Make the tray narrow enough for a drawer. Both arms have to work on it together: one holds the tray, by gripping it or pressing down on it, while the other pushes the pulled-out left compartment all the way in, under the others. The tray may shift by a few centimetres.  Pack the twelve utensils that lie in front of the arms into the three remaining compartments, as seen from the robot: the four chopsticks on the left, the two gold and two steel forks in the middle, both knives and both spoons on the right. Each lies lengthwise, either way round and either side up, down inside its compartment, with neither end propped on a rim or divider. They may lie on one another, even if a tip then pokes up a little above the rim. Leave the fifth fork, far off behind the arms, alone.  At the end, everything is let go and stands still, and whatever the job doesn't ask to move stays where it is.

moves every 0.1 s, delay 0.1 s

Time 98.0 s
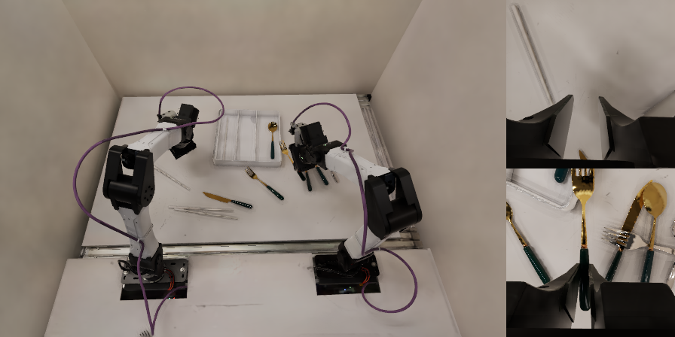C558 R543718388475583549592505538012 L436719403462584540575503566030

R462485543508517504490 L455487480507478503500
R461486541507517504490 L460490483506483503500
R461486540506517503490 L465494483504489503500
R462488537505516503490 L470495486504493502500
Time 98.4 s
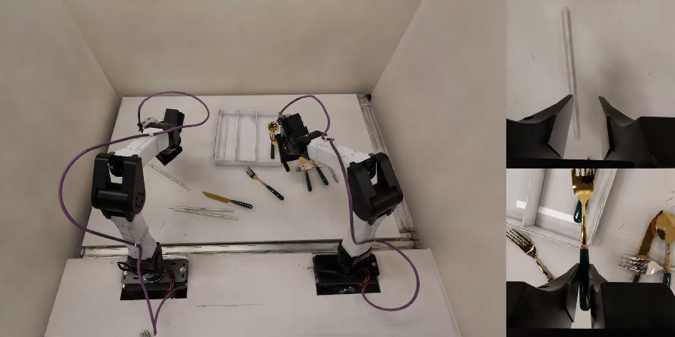C558 R530717399480582554596506527012 L422718395453582533559501581030

R463489534504516502490 L479496493504496502500
R464491532504516502490 L486496499503498502500
R465491531504516502490 L493497503503500502500
R464491531504516502490 L494500502502500502500
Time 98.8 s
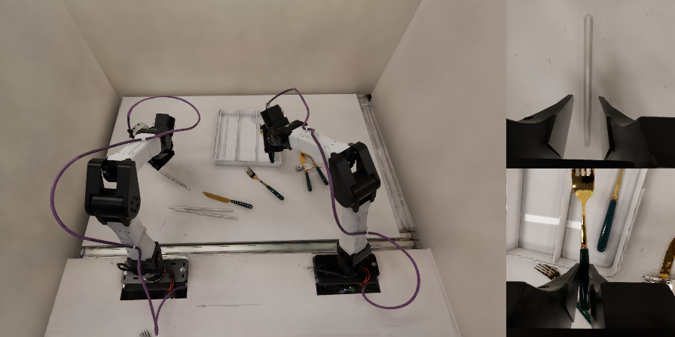C558 R517716408485581556598507517012 L416719392451581532554499584030

R464491531503516502490 L495502500
R465491531503516502490 L495502500
R465494529503514501490 L496503501
R466497527503513500490 L496504501
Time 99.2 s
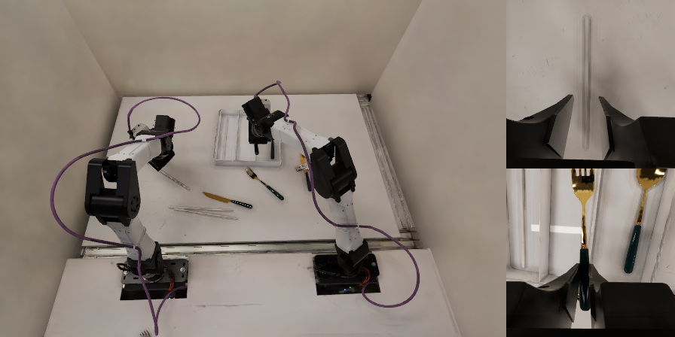C558 R505715418489581558599509506012 L416720393451581533554498584030

R471498523502511499490 L495505500
R481511515502509499490 L495512500
R491521507502507499490 L495517500
R498526504502506498490 L495520500
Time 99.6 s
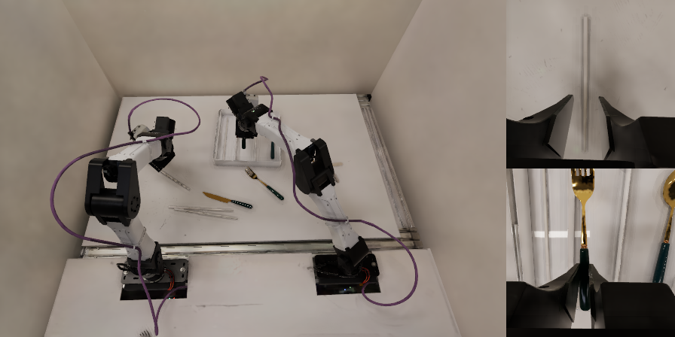C558 R495717424491580559599510501012 L416721393451580534554497584030

R498518506503505499490 L495516500499500503500
R496514509505504500490 L495517501
R496511508506504501490 L495516501
R495509508506503501490 L495518501
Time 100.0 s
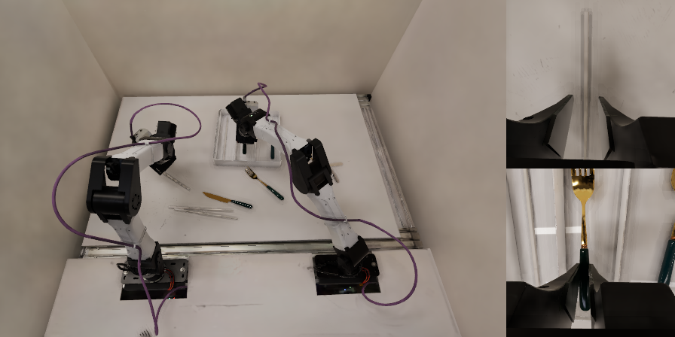C558 R496725423495583556600508499012 L416727392451580534554497584030

R495507509506503501490 L495518500498500503500
R494503510507503502490 L495515501
R494504509507503502490 L495512501
R496507508506503501490 L495512500
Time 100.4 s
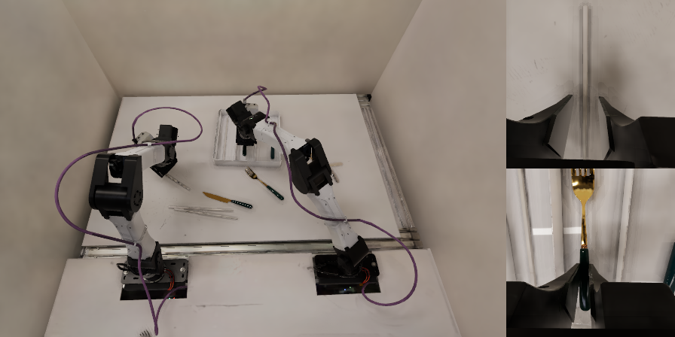C558 R495728423494582556600508499012 L416731392451581534554497584030

R496505508506503501490 L495512500
R495501509506503501490 L495511499
R495501508506503501490 L494508499
R496501507506503501490 L494506499
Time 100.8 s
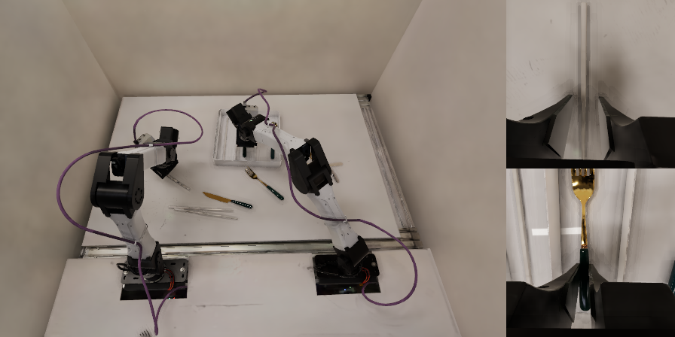C558 R495730423494582557600508499012 L416734393451581534554497584030

R496501507505503501490 L495505499
R496500507505503500490 L494505498498500503500
R496497508506503501490 L494505497498500503500
R496496508506503501490 L494504497498500503500
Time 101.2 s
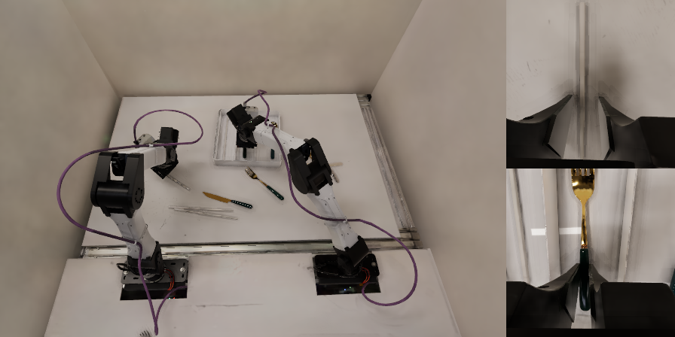C558 R496732423494582557600508498012 L417734393451580535554496584030

R496496507505503501490 L494504497498500503500
R497497504504502500490 L495503498498500503500
R498499502 L496502498
L498501499
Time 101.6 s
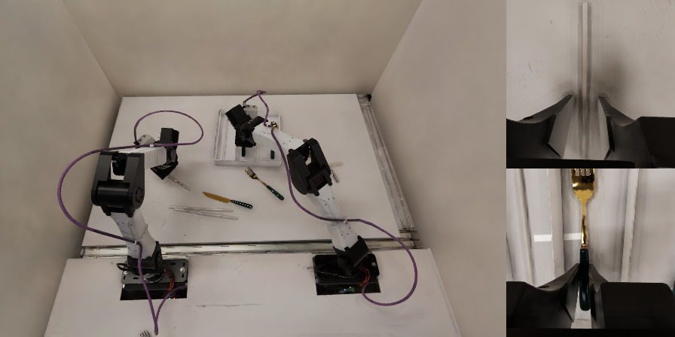C558 R494731425495579560600509497012 L416735393450580534554498584030

hold
R502502500
R502502499
R502502499
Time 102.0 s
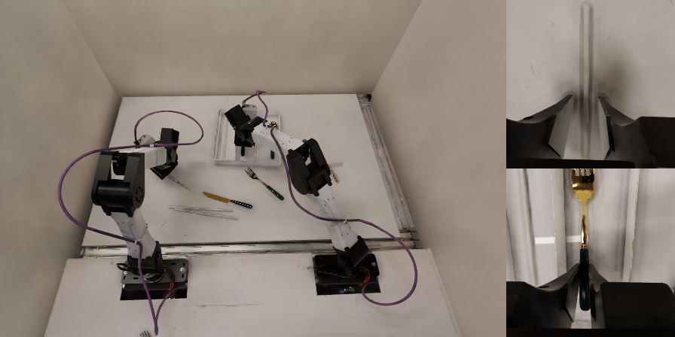C558 R494730425495579562600509496012 L415735393449579534554499584030

R502502499
R501502499
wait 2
R501500500499500500514 L500500500500500499470
R501499500499500500508 L500501500500500499470
R501493500499500500507 L500501499500500499481
R501485500
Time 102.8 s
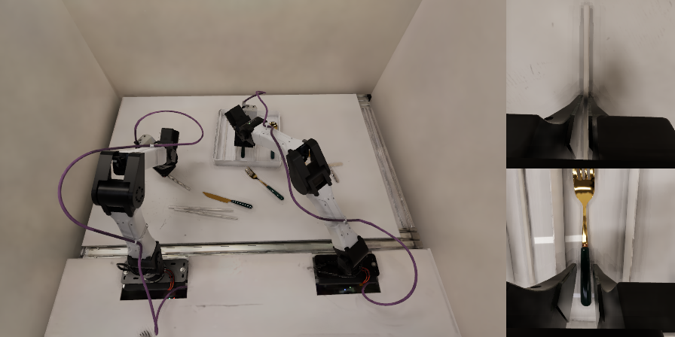C558 R494731425495579561600509496021 L415735393449579534554499584005

R501470500 L502499499
R500455501 L502498499
R500457501 L501498499
R502464499 L501486499
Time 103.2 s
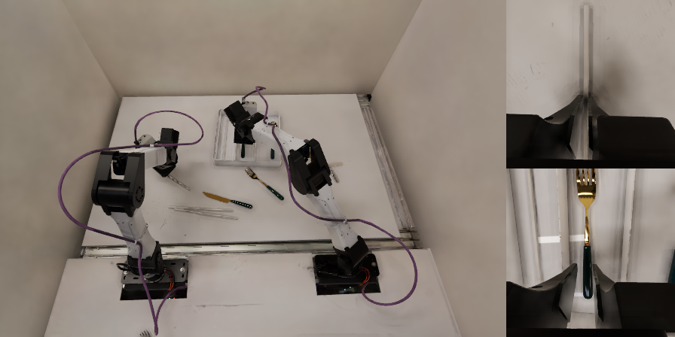C558 R493724426495579562600509496020 L415735393449579534554499584005

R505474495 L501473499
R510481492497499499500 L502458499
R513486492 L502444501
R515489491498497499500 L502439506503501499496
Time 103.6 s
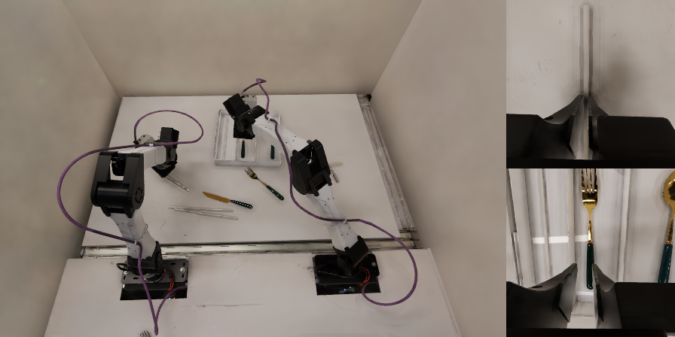C558 R494719425496579561600508496020 L415732391449580531554503584005

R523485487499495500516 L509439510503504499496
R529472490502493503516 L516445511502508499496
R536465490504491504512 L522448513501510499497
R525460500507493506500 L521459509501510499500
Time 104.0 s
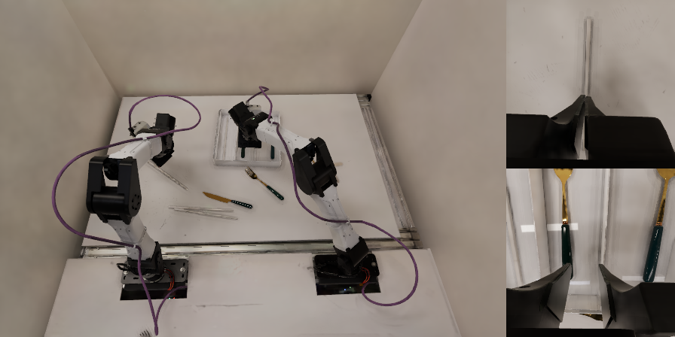C558 R502725418499584554600502499035 L416718395449579534556501583000

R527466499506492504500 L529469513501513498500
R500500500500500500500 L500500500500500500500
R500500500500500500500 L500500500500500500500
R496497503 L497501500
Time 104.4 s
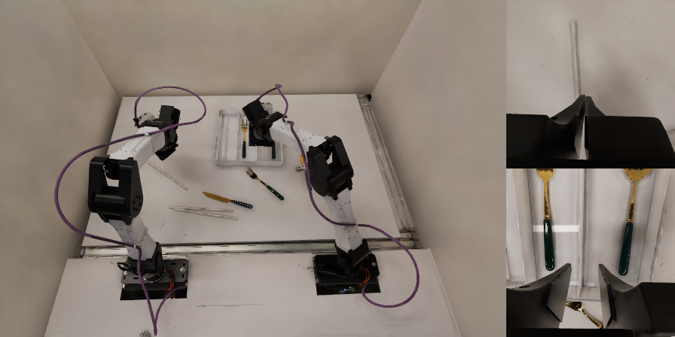C558 R510721417497583556600503501035 L420713397451579537562502578000

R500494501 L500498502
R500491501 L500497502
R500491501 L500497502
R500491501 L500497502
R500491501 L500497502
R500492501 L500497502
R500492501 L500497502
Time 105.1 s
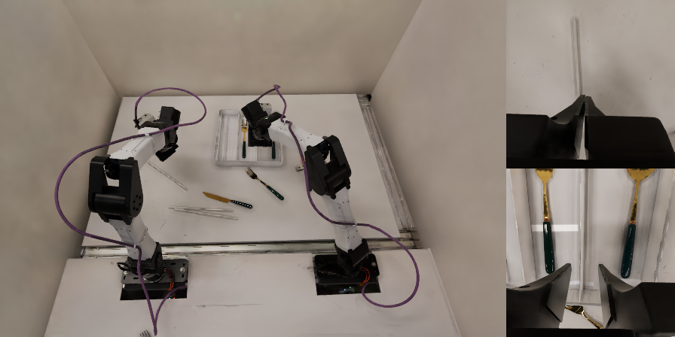C558 R509723418497583555600503501035 L420714397451580536562503578000

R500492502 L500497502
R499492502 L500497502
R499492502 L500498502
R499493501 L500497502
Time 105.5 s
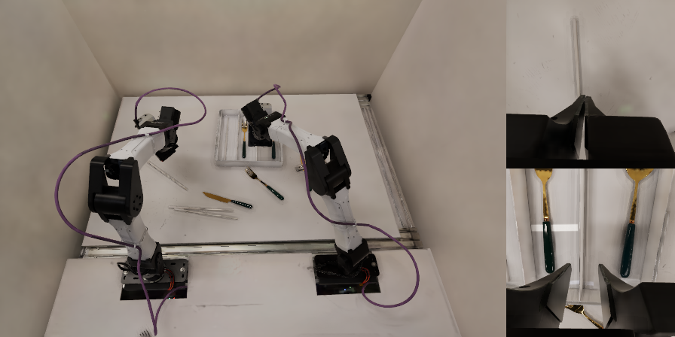C558 R510722418497583555600503501035 L420714397451580536562503578000

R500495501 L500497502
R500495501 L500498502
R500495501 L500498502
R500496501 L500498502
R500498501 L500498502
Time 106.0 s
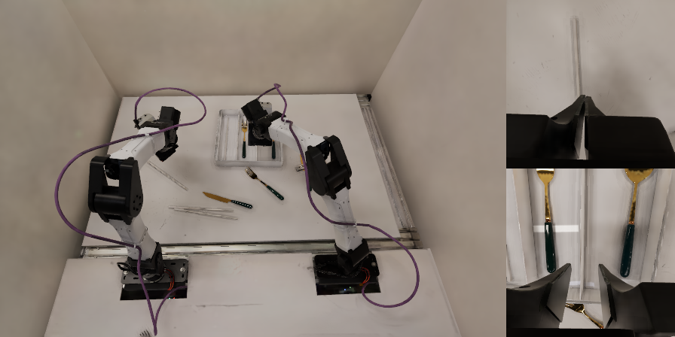C558 R509721418497583556600503500035 L420714397451580536562502579000

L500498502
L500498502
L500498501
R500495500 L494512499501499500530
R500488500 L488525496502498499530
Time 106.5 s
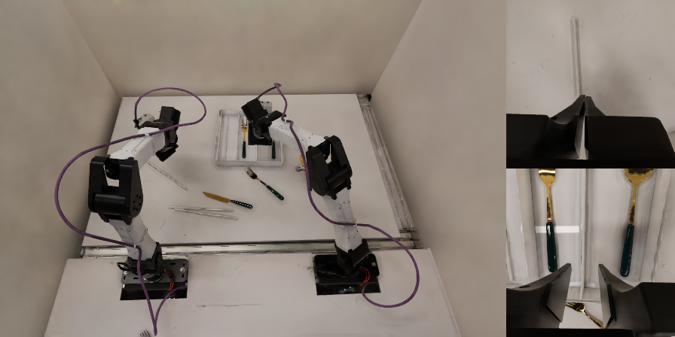C558 R509720418497582556600504500035 L420714397451579536562502579002

R500483500 L484536493502498499526
R502482498 L483536488500498499500
R506484495499499499500 L487524491
R520491488498496498500 L494512497
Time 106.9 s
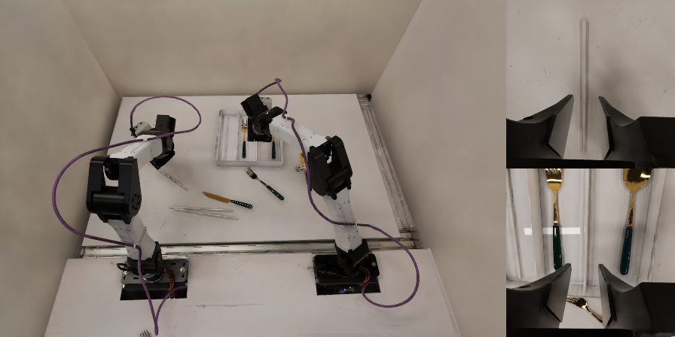C558 R509715419496582557600504501035 L415721395450579535558500582030

R532496483498493498500 L498508496
R536502481497491498500 L502507495499503498500
R540506483497490499500 L503507493498503498500
R536508486498488500500 L503507491497503498500
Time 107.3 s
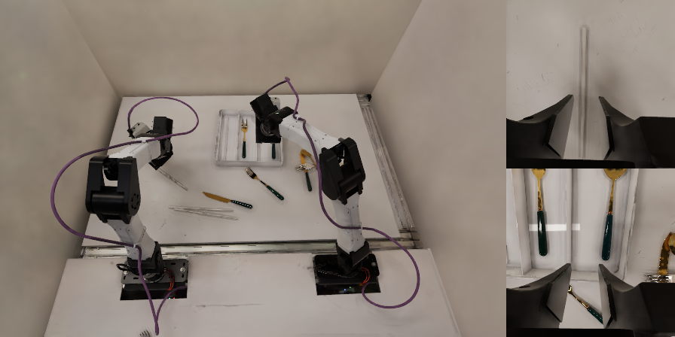C558 R518711414497583556600502503035 L413722396449577538557497582030

R535512483498486500500 L502507491497503498500
R535511481498485500500 L502506492497503498500
R535508483499484500500 L502502496
R534507484499484501500 L502499499
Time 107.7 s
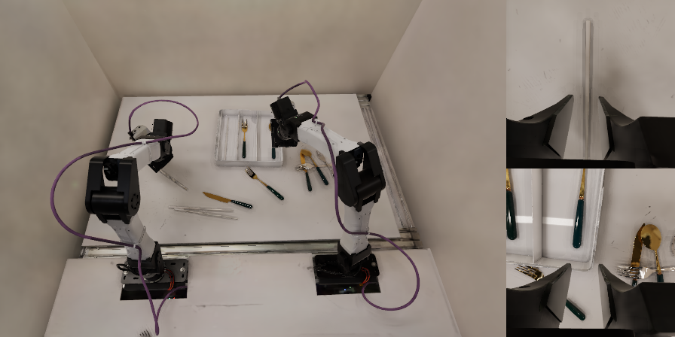C558 R531712409494584554599501510035 L413724394451579536558499581030

R534509483499484501500 L502498500
R535511482498484500500
R534512481498484500500
R534511481498484500500
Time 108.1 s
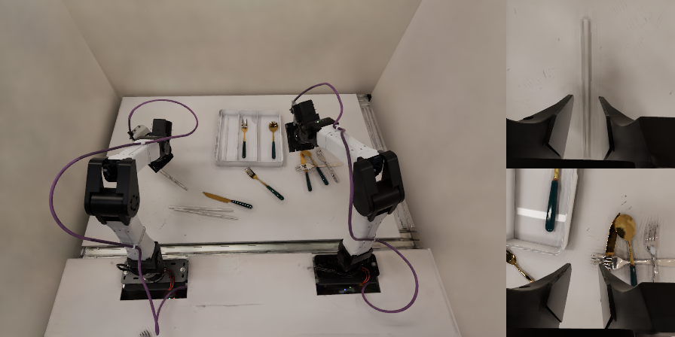C558 R545711404489584553598500519035 L414724394452579537559498581030

R534511480498483500500
R534512479497483501500
R533517479497484501500 L500503500
R530522479497485501500 L500505500
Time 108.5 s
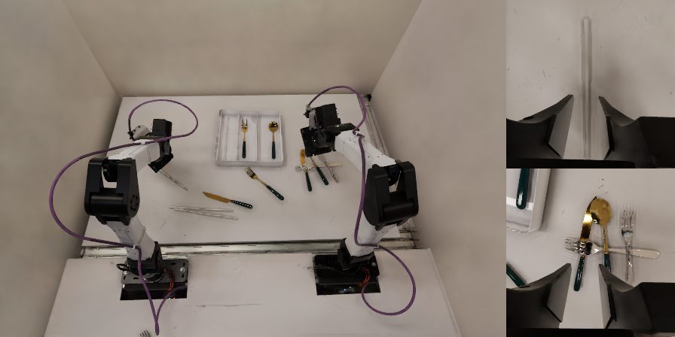C558 R558710399486584552596499527035 L414724394452579537559498581030

R520524482497487501500 L500505500
R511527487497489502500 L499511500
R504527492499490503500 L499516501
R503529493499492503500 L499520500
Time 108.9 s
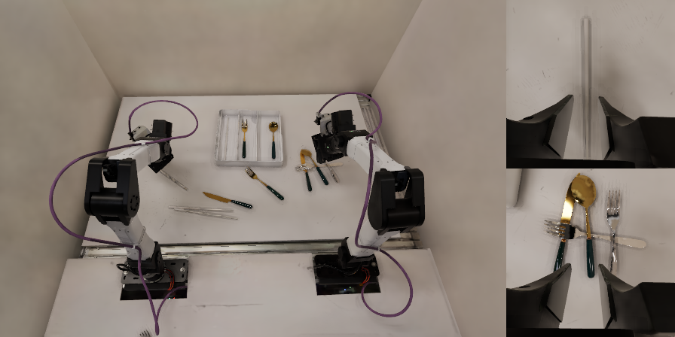C558 R567714395484585550594498534035 L414725394452579538559498581030

R503528493499493503500 L500520501
R502524495499494503500 L500520501
R500522497500495503500 L500519501
R499521496499495503500 L500518501
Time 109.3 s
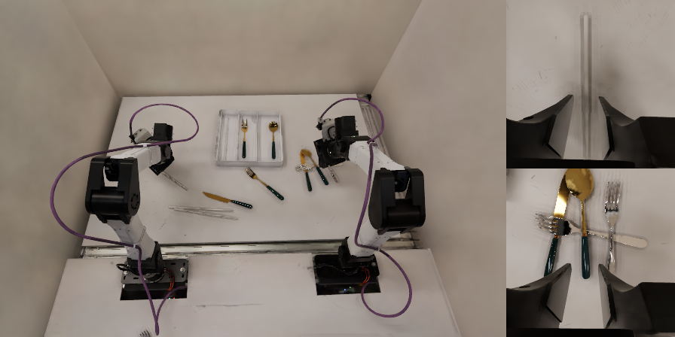C558 R570718394483585549593498536035 L414728394452579538559497581030

R499522495498495503500 L500517500
R498520495498496503500 L499515499
R497522495498496503500 L499516499
R496524494497496503500 L499517499
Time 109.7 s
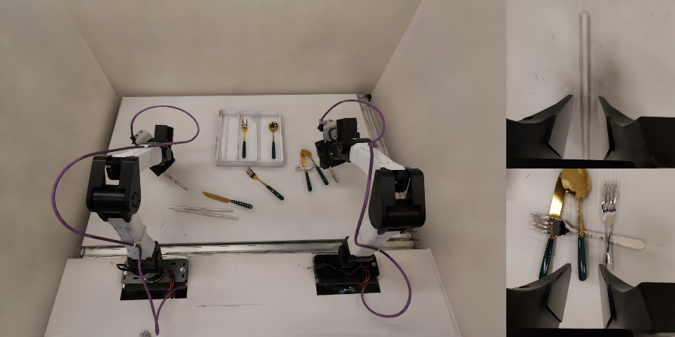C558 R571719394483585550593497536035 L414730394452579539559496580030

R495523494497496503500 L500516499497499501500
R495520495497496503500 L500515498497499501500
R495520495497496503500 L499511498
R495520494496496503500 L498509499
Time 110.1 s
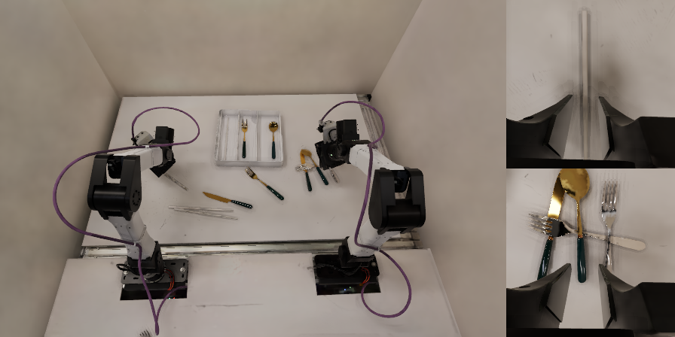C558 R571721394483584551593497537035 L414732394452579538559497581030

R495520493496496503500 L498509498
R495520493495496503500 L499509498
R496518493496497503500 L498508498
R498512496497498502500 L498505499
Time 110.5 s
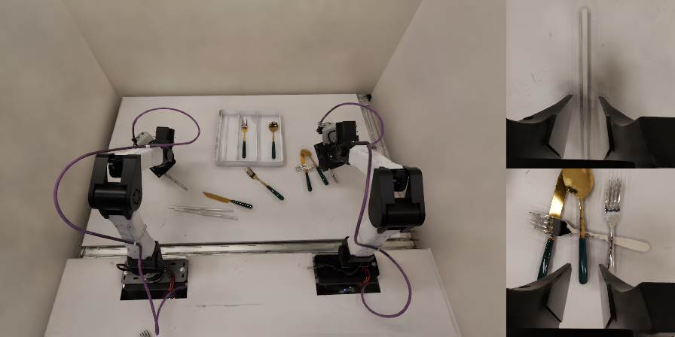C558 R571722393481584550593498538035 L414733394452579538559497581030

R499505498 L498501500
hold
R499499502 L499499501
L499499501
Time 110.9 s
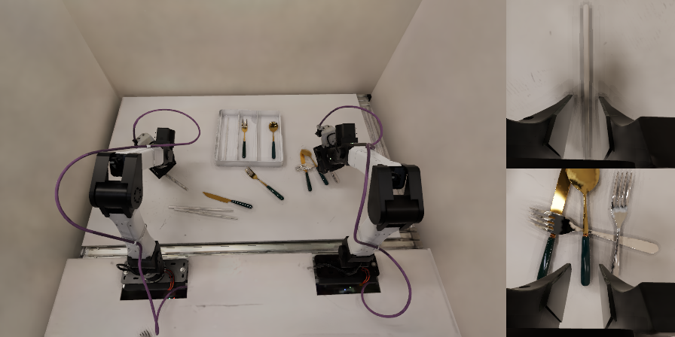C558 R570726392479585548592501540035 L414734394452580536559499581030

hold
hold
hold
hold
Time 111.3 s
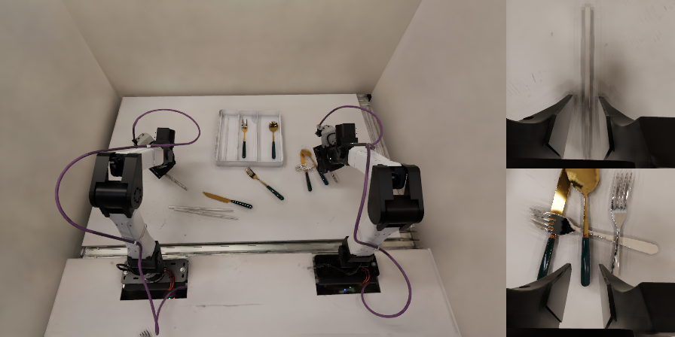C558 R570726392478585548592501540035 L414734394451579536558499581030

R500499500500500500494 L500501501
R500499501500500500494 L501503502500501500500
R499499501500500500495 L501503502500501500470
R499499502 L501503502500502500470
R499499502 L500501501500501500481
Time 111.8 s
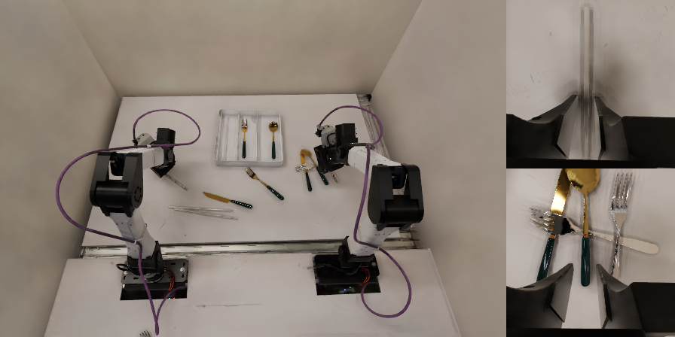C558 R570726392478585548592501540030 L414735394451579537558499581013

R499498502
R499498503 L501500499
R500497503 L501499499
R500497503 L501487499
R500497503 L500475499
R500497502 L500460499
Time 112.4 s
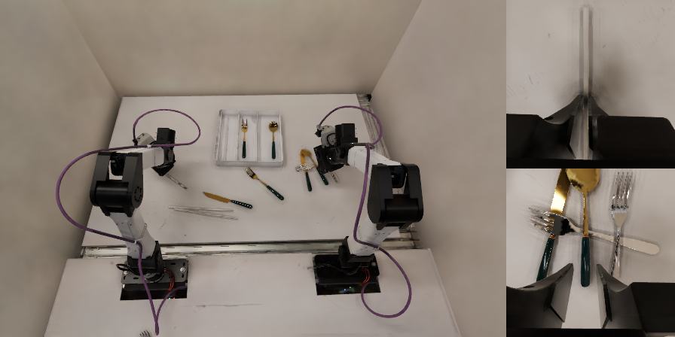C558 R570726393478585548592501540030 L414735394451579537558499581005

L500446500
L501440502
L506441503501504500496
L511446502499506500496
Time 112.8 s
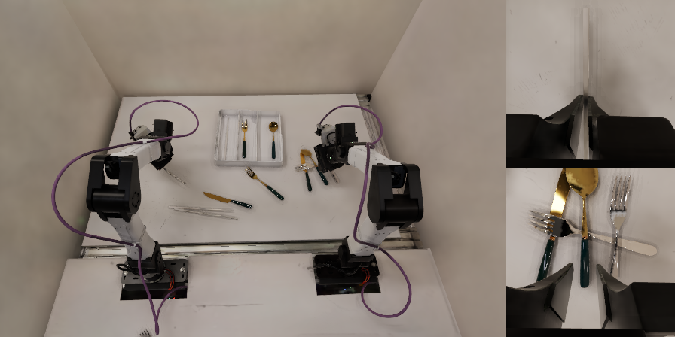C558 R570725393478585548592501540030 L414724396451579537558498581005

L524461507498512500496
L536471513498517500496
L543480515498520500496
L546487519498521499496
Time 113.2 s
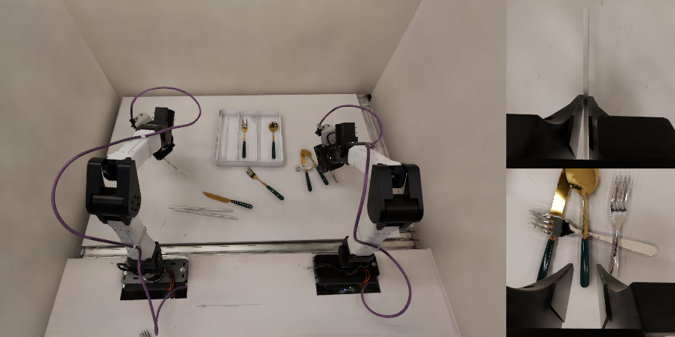C558 R570725393478585548592501540030 L419714400453578542564498576005

L546494521497521499496
L546498521496522499496
L548497523497523499496
L550494524498523498496
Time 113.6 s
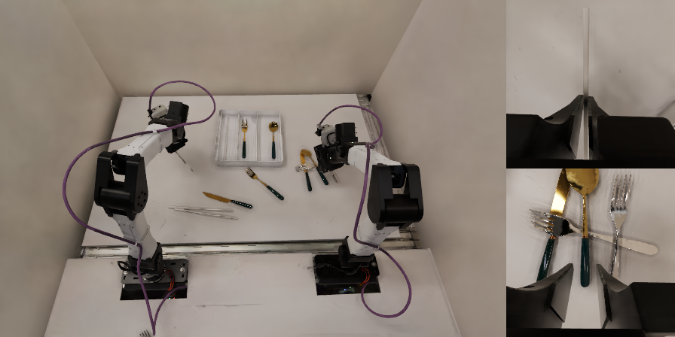C558 R570725393478585548592501540030 L429713406459578547575499566005

L549493525499523498496
L550492526500523498496
L551493525500523498496
L551493525500523498496
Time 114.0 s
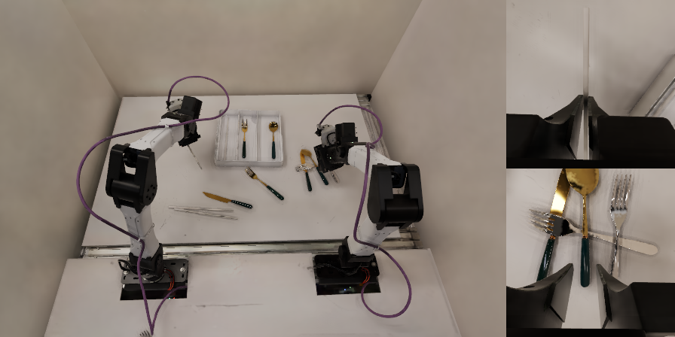C558 R570725393478585548592501540030 L442713414469579553587501549005

L552492526500524498496
L552492526500524498496
L551491525500524498496
L551492523499524498496
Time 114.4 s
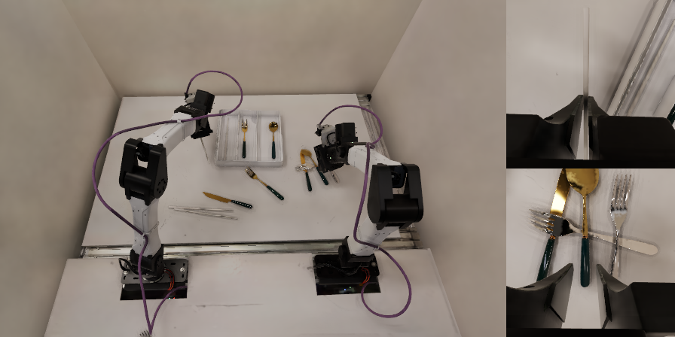C558 R570725393478585548592501540030 L454713423480578559595500532005

L552493520498524498496
L551494519498524499496
L551496517498521499496
L551498516498519499496
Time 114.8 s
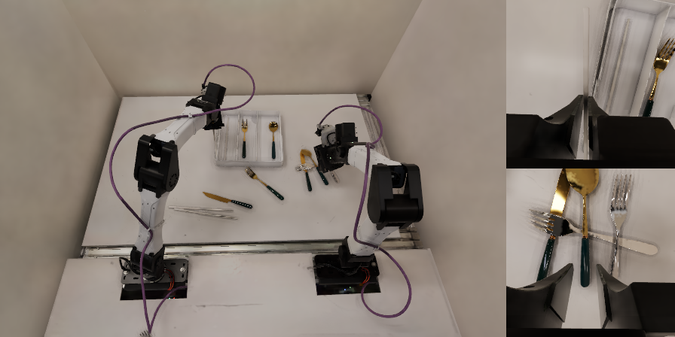C558 R570725393478585548592501540030 L467713433491578562599500515005

L547499513497516499496
R500506500 L536512506497512499496
R500510500 L524523499496509499496
R500514500 L515529494496506499496
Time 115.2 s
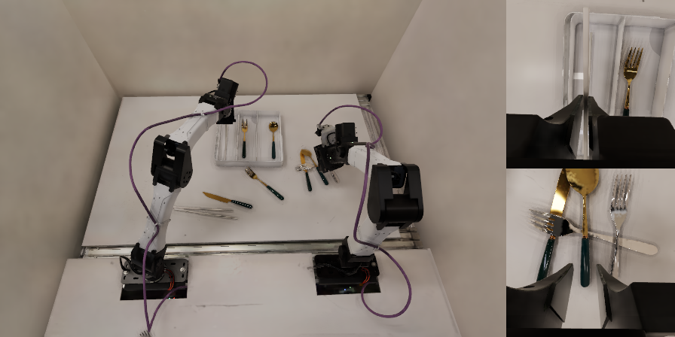C558 R570725393478585548592501540030 L477715439498578563600500504005

R500515500 L513524496498505498496
R500520497 L514523498499505498496
R500523495 L514519499500505497496
R500523494 L514515500501505497496
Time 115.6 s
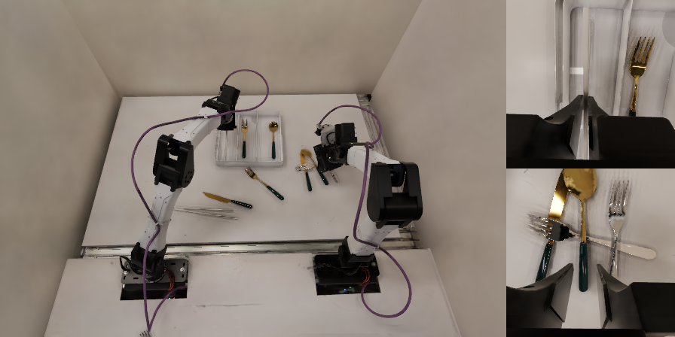C558 R570727394478584549592500540030 L477723438497580560600501503005

R500522495 L514513499501505497496
R500519496 L514511500501505497496
R500517496 L514510500501505497496
R500517495 L514510499501505497496
